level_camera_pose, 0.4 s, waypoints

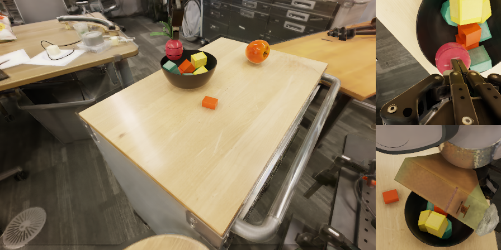R -40 178 546, -5 100 1, 22 2 -97, 4. Camera 313, -2 70 71, 100 2 0
R490545387495600501522502403004

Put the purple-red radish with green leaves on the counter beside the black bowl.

R479534371497600501525502403000
